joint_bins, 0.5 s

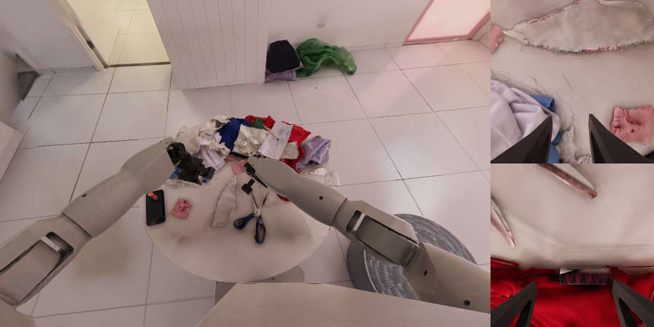R joints -31 -14 65 67 70 -5 75, 543 -6 40, 18 -19 -97, 67 74 -2, 72. L joints 27 50 -52 -87 -19 4 71, 498 263 127, -9 -25 -96, -94 35 0, 35. Torso joints -226. Base. Head 0 62. Camera 162 60 894, 47 2 -88, 0 -100 -2

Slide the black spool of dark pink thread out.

127 128 127 127 127 128 127 206 128 128 128 128 128 128 128 102 128 128 128 128 128 128
